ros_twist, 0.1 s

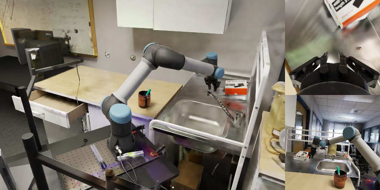R 102 -839 81, 4 -26 -96, -99 -12 -1, 38. Camera -890 395 748, 77 -46 -44, -51 -86 0

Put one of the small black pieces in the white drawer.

twist: {linear: {x: -0.199, y: -0.039, z: -0.033}, angular: {x: 0.06, y: 0.01, z: -0.22}}
gripper: {position: 0.038}
